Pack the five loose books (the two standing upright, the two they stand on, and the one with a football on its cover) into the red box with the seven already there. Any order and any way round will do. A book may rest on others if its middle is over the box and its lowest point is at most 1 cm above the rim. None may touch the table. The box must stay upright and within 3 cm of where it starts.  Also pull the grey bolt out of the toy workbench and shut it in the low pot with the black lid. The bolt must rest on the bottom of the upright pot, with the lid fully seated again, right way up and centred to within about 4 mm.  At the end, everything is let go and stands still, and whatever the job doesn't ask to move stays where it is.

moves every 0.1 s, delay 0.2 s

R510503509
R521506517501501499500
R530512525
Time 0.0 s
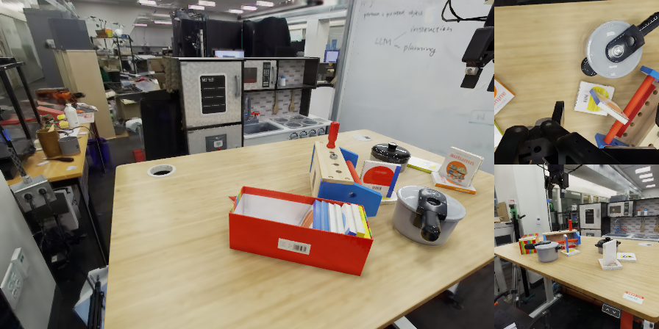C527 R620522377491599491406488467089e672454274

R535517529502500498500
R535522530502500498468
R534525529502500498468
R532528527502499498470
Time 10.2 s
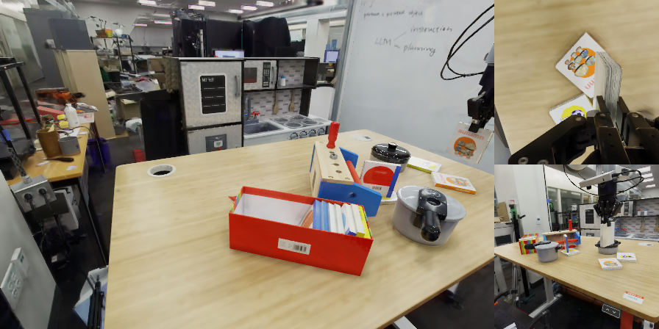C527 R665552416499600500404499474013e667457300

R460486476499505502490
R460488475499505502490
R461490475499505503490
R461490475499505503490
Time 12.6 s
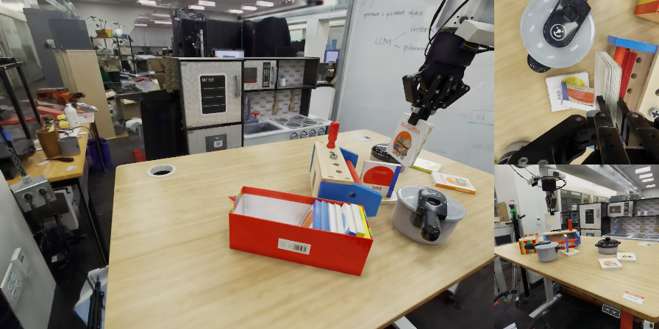C527 R591538378486599501401486501013e667454278

R454500481499505505490
R453501481499505505490
R452502481499505505490
R451504482499506505490
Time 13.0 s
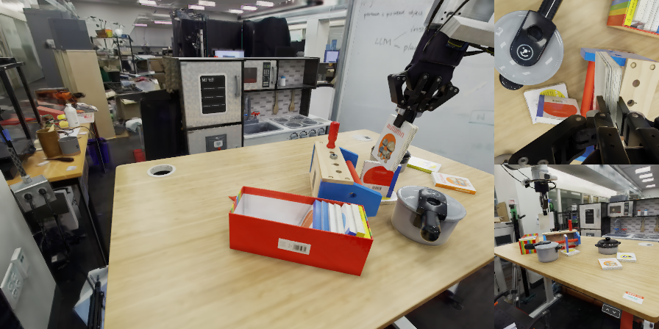C527 R579537371483599502402483505013e666454277

R451505483498506505490
R450506483498506505490
R449506484498505505490
R448505485498505506490
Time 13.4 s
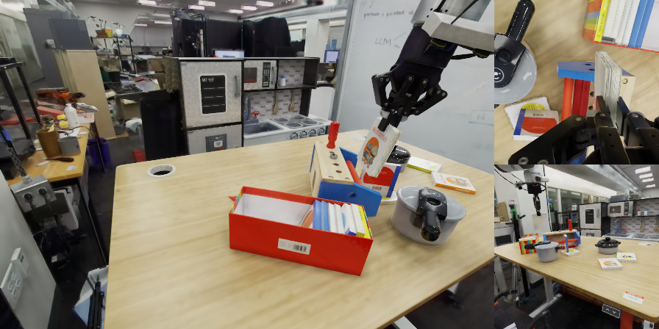C527 R567538364481598504402481510013e664454277

R447505485498505505490
R447505485498505505490
R447506486498505505490
R448507487498505504490
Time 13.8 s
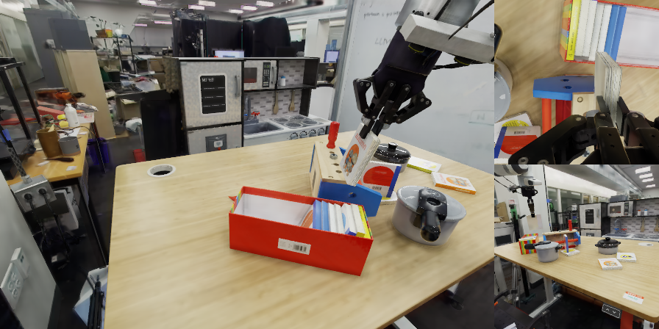C527 R555539357478597506404477514013e661454278

R461506494498504503490
R464507496498504503490
R466508497498504503490
R466508497499503503490
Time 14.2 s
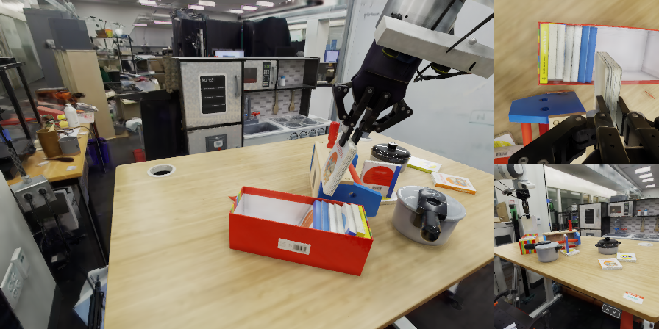C527 R543541351475597507405474519013e657455281

R472507498499502502490
R475508500
R478509502499502502490
R480509503499502502490
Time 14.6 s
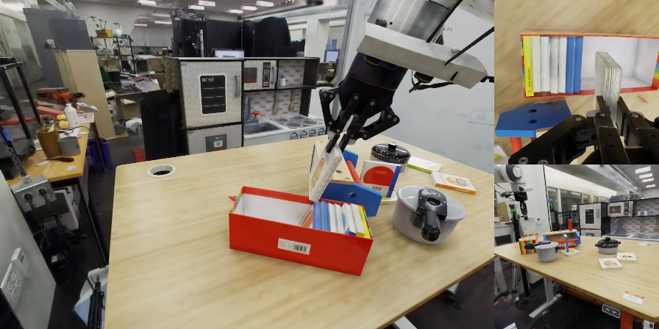C527 R537543348474596507406473521013e655455283

R481509502499502502490
R482509501
R483509501
R483509501498502501490
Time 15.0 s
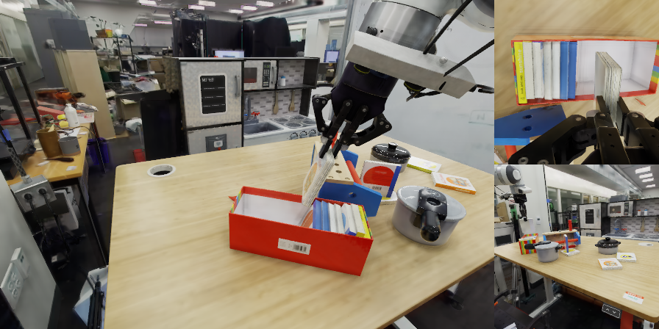C527 R534545347473596508407472522013e653455284

R484508502
R486506503
R487503504
R488502505
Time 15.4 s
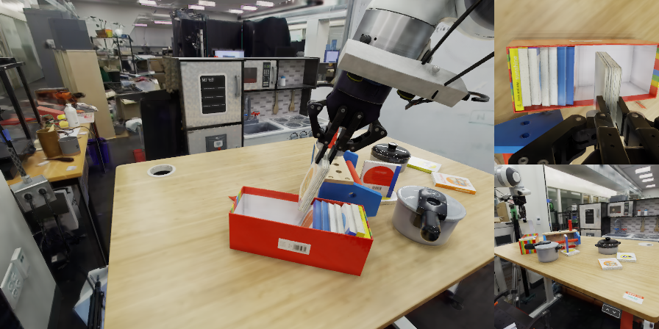C527 R533547346473596508407472523013e652456285

R488501505
R489501505
R490501505
R493502504
